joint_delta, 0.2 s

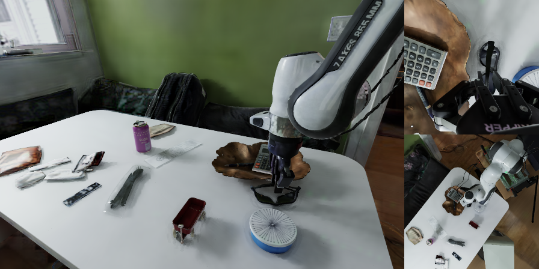R joints 27 24 -10 -137 15 162 -45, 483 124 49, 1 0 -100, -74 67 -1, 26. Camera 253 569 431, 71 -57 -43, -64 -77 -3

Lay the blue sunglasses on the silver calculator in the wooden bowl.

R491508508511500493498474
